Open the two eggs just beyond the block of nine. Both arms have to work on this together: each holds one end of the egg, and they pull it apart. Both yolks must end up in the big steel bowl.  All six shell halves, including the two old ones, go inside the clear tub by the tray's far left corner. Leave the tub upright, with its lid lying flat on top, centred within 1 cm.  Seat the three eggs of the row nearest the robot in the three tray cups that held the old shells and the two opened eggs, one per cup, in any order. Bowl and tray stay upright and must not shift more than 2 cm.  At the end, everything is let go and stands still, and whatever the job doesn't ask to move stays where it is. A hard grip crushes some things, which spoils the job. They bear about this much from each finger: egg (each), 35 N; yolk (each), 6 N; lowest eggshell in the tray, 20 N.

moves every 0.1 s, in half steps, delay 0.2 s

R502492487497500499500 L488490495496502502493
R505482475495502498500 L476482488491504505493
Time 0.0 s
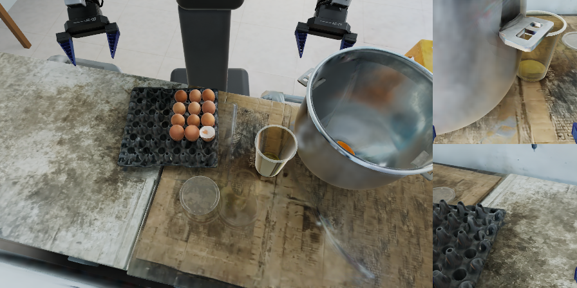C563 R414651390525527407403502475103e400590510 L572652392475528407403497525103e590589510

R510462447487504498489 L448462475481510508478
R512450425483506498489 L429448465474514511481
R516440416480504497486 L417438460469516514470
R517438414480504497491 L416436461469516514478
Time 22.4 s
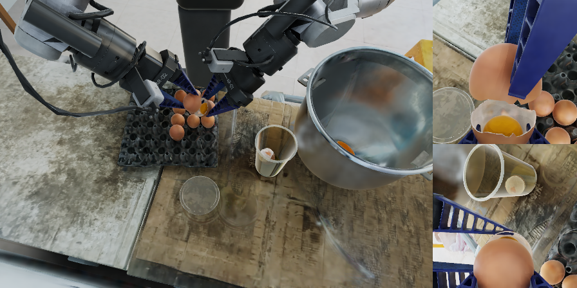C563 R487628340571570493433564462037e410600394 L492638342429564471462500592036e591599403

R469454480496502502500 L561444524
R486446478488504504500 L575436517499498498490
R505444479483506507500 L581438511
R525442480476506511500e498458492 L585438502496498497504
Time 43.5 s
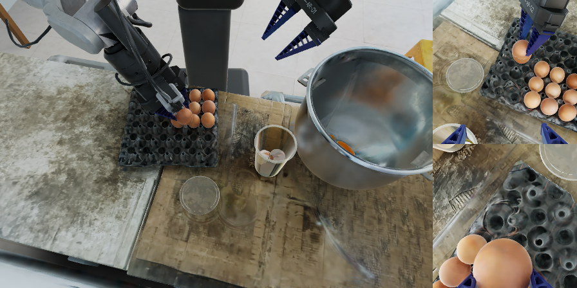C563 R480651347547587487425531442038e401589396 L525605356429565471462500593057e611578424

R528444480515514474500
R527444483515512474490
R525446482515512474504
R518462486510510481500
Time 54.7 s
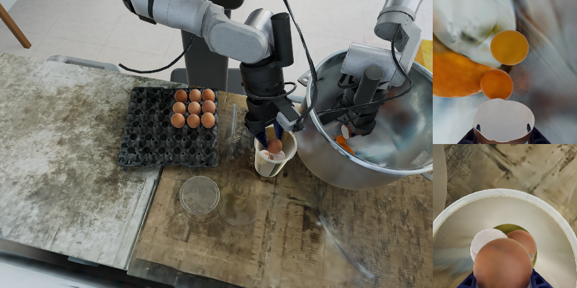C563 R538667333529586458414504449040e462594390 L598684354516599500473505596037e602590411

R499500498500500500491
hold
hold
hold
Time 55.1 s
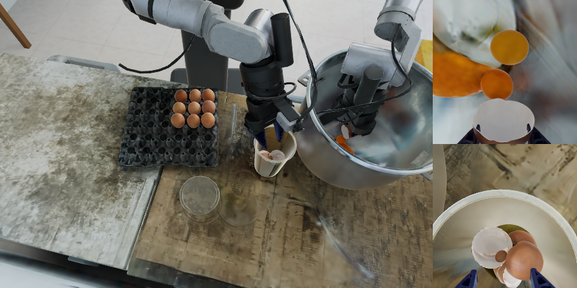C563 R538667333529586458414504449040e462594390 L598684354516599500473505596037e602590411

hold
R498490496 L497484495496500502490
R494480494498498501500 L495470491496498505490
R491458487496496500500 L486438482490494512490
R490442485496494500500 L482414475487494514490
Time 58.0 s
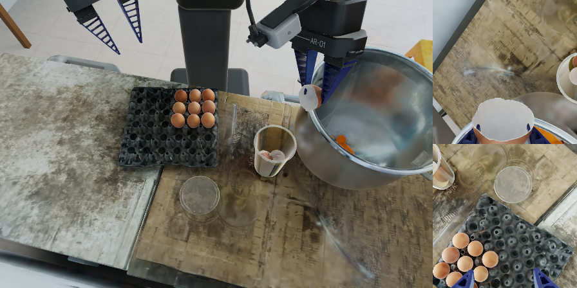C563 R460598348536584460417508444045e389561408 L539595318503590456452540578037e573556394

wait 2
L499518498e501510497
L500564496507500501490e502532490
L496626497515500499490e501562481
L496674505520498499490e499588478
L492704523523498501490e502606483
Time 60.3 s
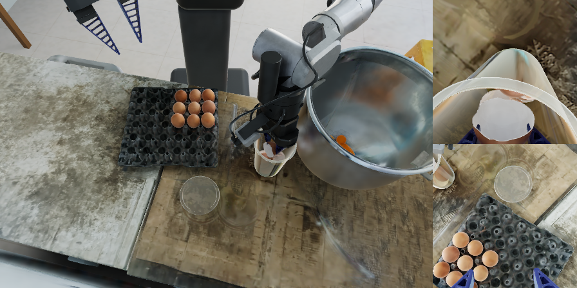C563 R460598349535584460417508444045e389561408 L537670332501599483449515585037e575595392

hold
L500500500500500500491
L500500500500500500490
L500500500500500500494
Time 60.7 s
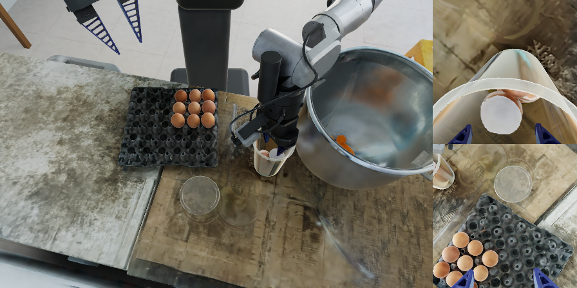C563 R460598349535584460418508444045e389561408 L537670332501599483449515585045e575595392

hold
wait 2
L500488496
L501476488497500499500
L505446475494502497500
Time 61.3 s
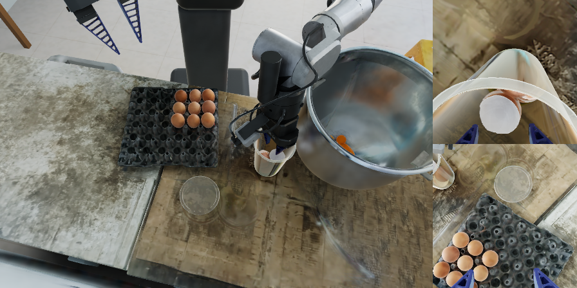C563 R460598349535584460418508444045e389561408 L537669332501599483449515585040e575595392

L507426467492502498500
L493414470489502501500
L481414481489504506500
L451416497491508514500
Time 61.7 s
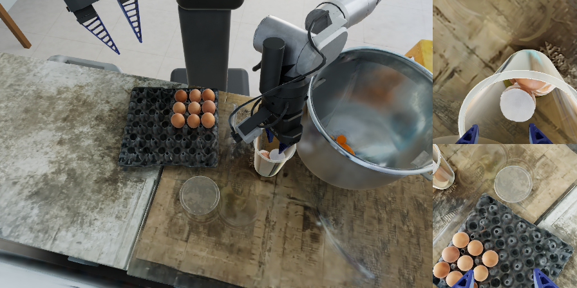C563 R460598349535584460418508444045e389561408 L536659328502598479450519585040e574590391

L432418509492510518500
L423418516493512520500
L423418516493512520500
L443418521492512523500
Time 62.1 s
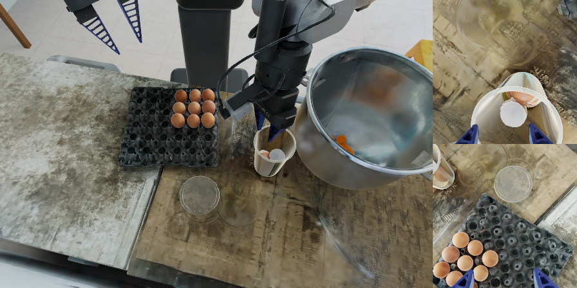C563 R460598349535584460418508444045e389561408 L525642328490596474453518586040e575584390

L462418527493512524500e537470514
L505420536494508526506e568472534
L534418543493506529506
L554420546494504531508
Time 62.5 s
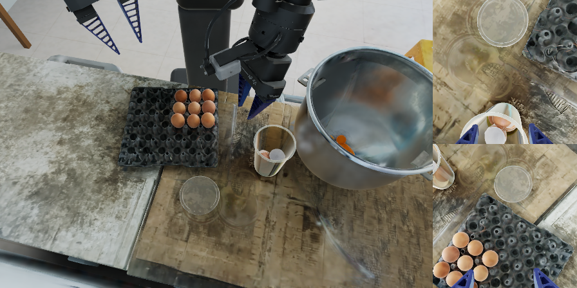C563 R460598349535584460418508444045e389561408 L515626334471591472457514589041e580580393

L558420548496506531505
L560420549496506531507
L559420548495504530505
L559424546495502530507
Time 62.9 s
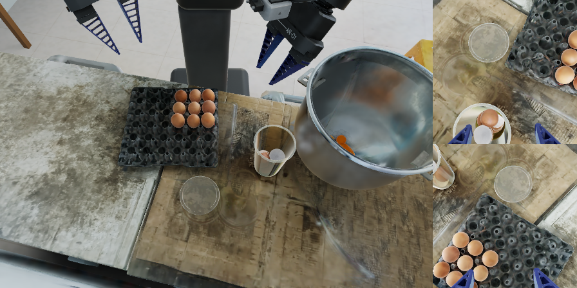C563 R460598349535584460418508444045e389561408 L524608344449581471459507591050e598577406

L555428543495502530505
L544450531497502520500
L532468517499500512500
L517484507
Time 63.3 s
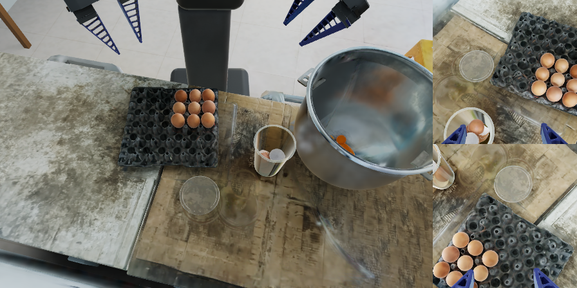C563 R460598349535584460418508444045e389561408 L535593354432567471462501592057e610574422

L509496500
hold
hold
hold
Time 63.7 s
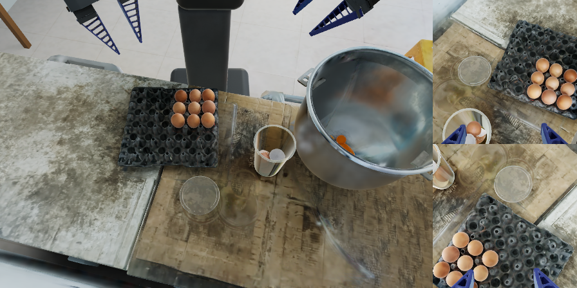C563 R460598349535584460418508444045e390562408 L538590356429564471462499592058e612574426

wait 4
R507520501504500503500e505508493
R524576503511500508500e521526471
R546646514518498517500e541550446
R568694538522494524500e562572433
R585712570520490525500e578588433
R595708601517484523500e588598444
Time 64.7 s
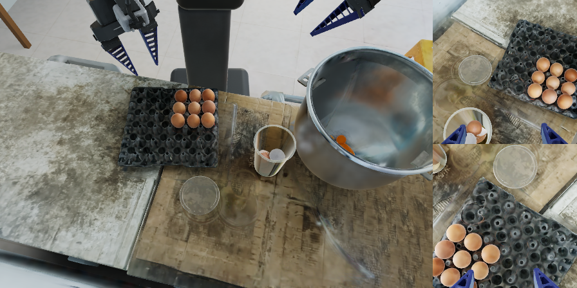C563 R467619350528590467417505445045e396569401 L538590356429564471462499592058e612573426

R597686623511478517500e591600458
R591648628507476510500e584590475
R573604615506480503500e569570488
R545558576504486500500e541542496
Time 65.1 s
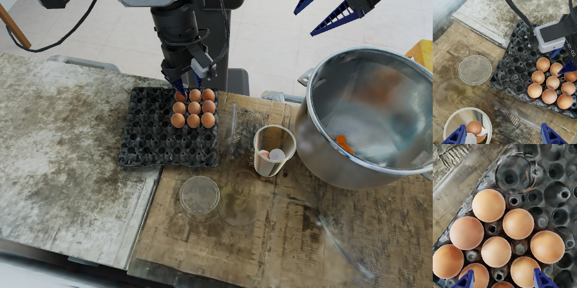C563 R486659370517596478423499436045e412587390 L538590356429564471462499592058e612573426

R517522532503494501500e515516499
R503504505
hold
hold
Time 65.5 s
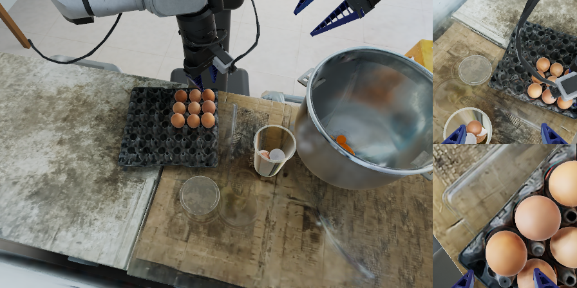C563 R494670383518597482429500430045e421596389 L538590356429564471462499592058e612573426

hold
R499512498
R497522499
R496528502
R496528502
R498528501
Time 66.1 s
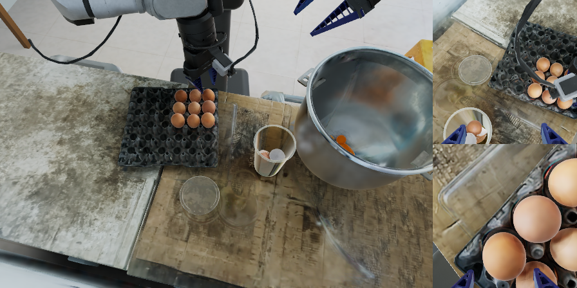C563 R494672382518597481428500430045e421597389 L538590356429564471462499592058e612573426

R501528502
R501522502
R501516502
R500508500499498498485
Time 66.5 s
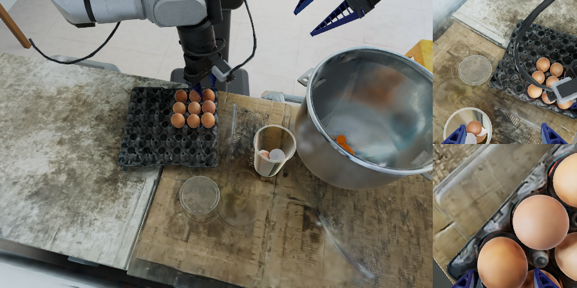C563 R493678383518597481428500430045e420600390 L538590356429564471462499592058e612573426

R501504502500498500485
R501502502500500500491
R498502501500500500494
R498502501500500500494
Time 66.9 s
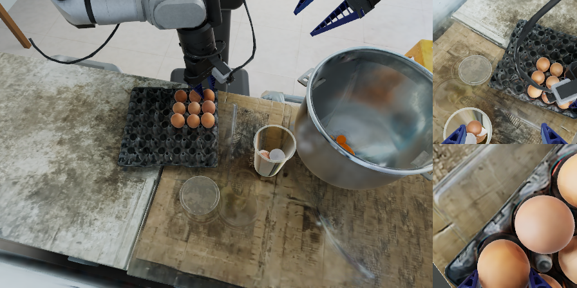C563 R494679383518597481429500430036e420601390 L538590356429564471462499592058e612573426

R501502502500500500494
R501488502500500500504
R498476501
R502448499
R503426496
R506416494
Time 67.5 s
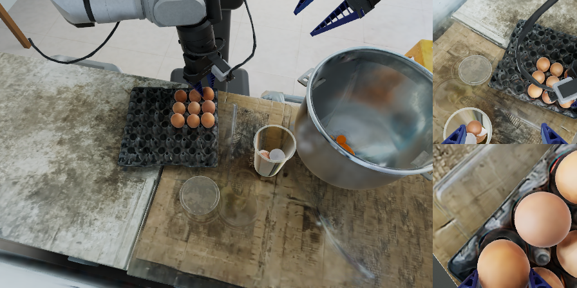C563 R493676383518597482429500430036e420599390 L538590356429564471462499592058e612573426

R504418495
R504438495
R504458495
R502480499
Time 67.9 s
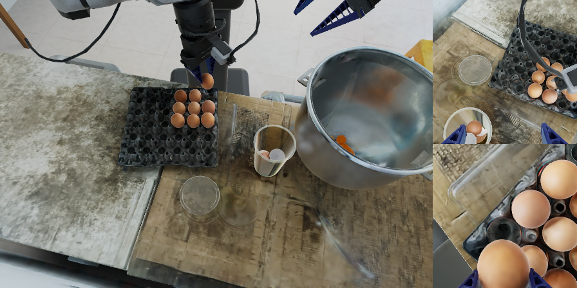C563 R493661383518597482429500430036e420591388 L538590356429564471462499592058e612573426

R501492497
hold
hold
hold
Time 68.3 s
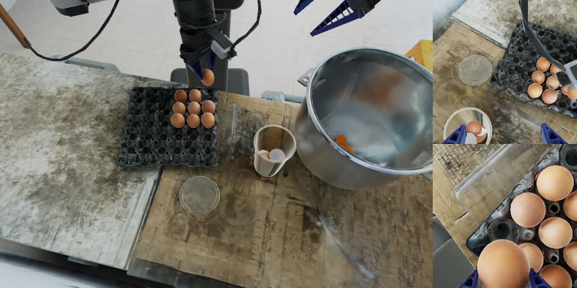C563 R493657383518597481429500430036e420589387 L538590356429564471462499592058e612573426

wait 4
R504500491e502502499
R512504464e506508499
R520512431499500498500e512518501
R515518406e513526502
R505526395e515530503
R494532396e515530503
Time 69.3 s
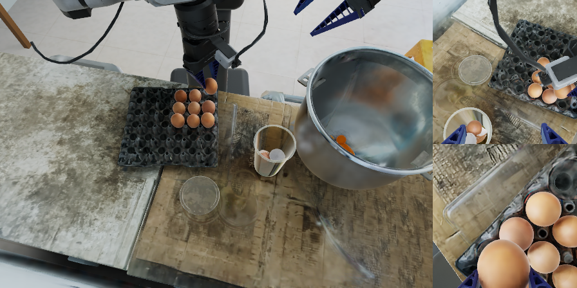C563 R496658373519596481430500428036e422591387 L538590356429564471462499592058e612573426

R484536411e514528504
R479534432503504501500e511522503
R485524458e510514502
R493510483e505506502
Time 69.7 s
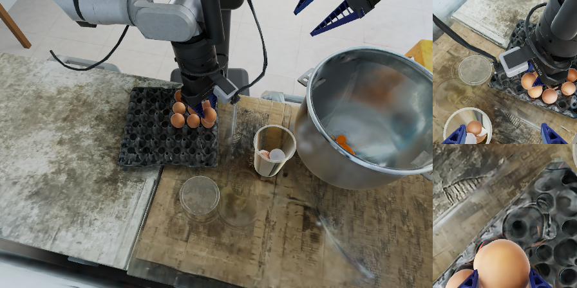C563 R495664353519596481430500429036e425597388 L538590356429564471462499592058e612573426

R501504497
hold
hold
hold
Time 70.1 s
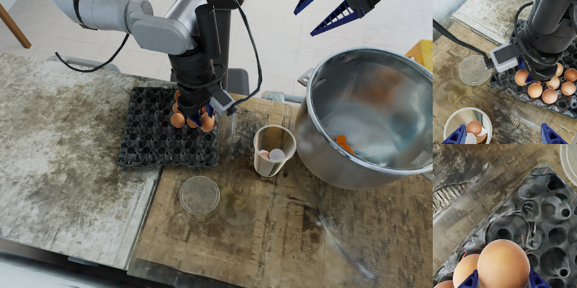C563 R493666350519596481429500430036e425598388 L538590356429564471462499592058e612573426

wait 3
R500512500
R500522500
R498528501
R498528501
R498528501
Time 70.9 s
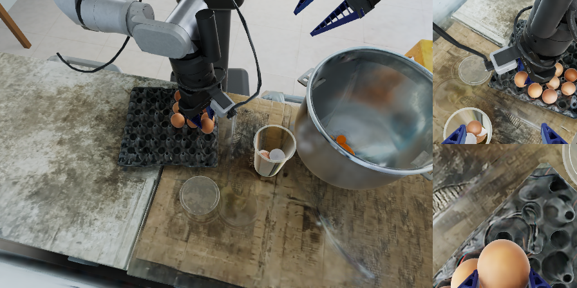C563 R493669350519596481429500430036e426600389 L538590356429564471462500592058e612573426

R499528503
R498526501
R498526501
R500516500
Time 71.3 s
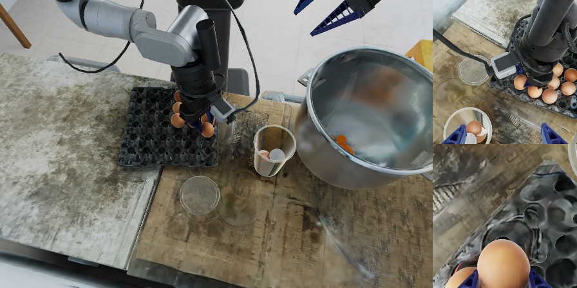C563 R493675350519596481429500430036e426602389 L538590356429564471462500592058e612573426

R501512502
R500512500
R498510501501500502514
R498504501501500502511
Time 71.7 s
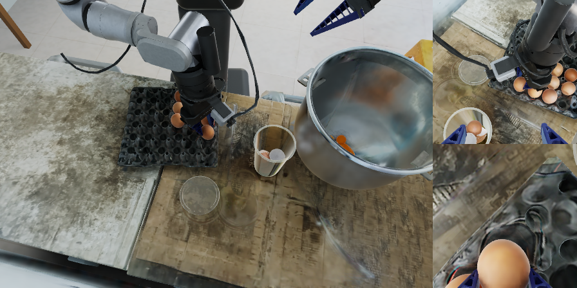C563 R494678350519596481429500430036e426604390 L538590356429564471462500592058e612573426

R498500501500500500506
hold
hold
hold
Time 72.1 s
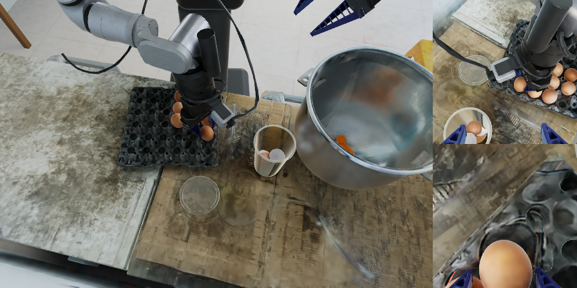C563 R493679350518597482429500430047e427604390 L538590356429564471462500592058e612573426

R501480502
R501460502
R503448496
R501448497
R501468497
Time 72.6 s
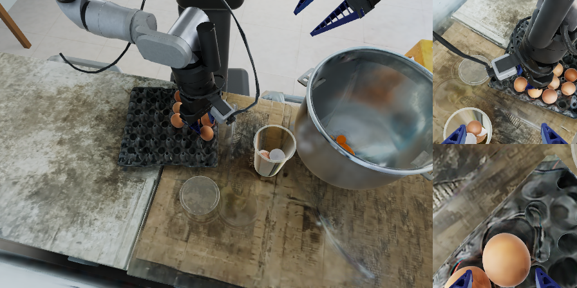C563 R493674350518597482429500430047e426602389 L538590356429564471462500592058e612573426

R501490497
hold
hold
R498500508e498502501
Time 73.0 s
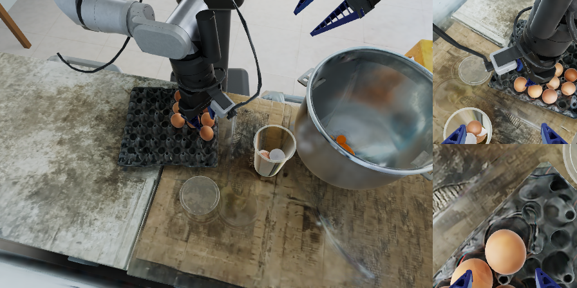C563 R493669350519596481429500430047e425600389 L538590356429564471462500592058e612573426

R494504526e487508505
R486508550501500502500e476514511
R481508574e467520515
R477506589e461524521
R474504596e459524524
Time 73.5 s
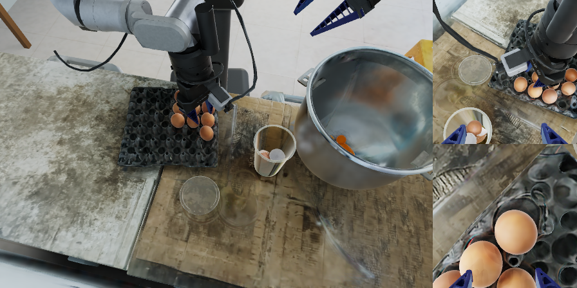C563 R491670357518597482428500430047e422601390 L538590356429564471462500592058e612573426

R472500592e461522525
R474496582e465518523
R480494565e474514519
R489494540499500498500e484508513
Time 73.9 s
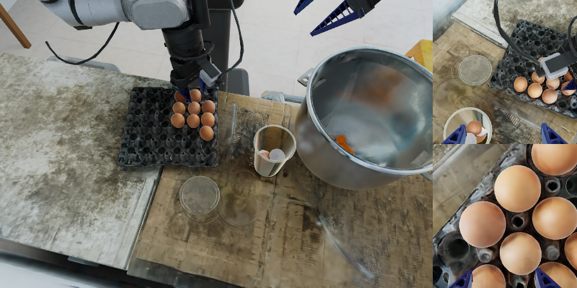C563 R485670378517597482428500430047e413606395 L538590356429564471462500592058e612573426

R497496515e492504506
hold
hold
hold
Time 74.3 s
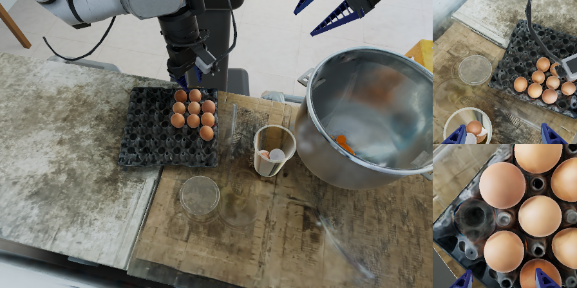C563 R483670383518597482428500430047e411608397 L538590356429564471462500592058e612573426

hold
R500512500
R500522500
R499528503
R501528502e497494499
R501528502e496492497
